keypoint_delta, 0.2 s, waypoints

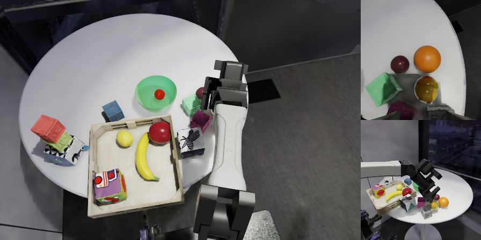R 126 661 411, 8 78 62, 98 4 -18, 74. Camera 766, 0 88 48, 100 0 0

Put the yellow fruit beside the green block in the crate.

R506508507498499501498499503
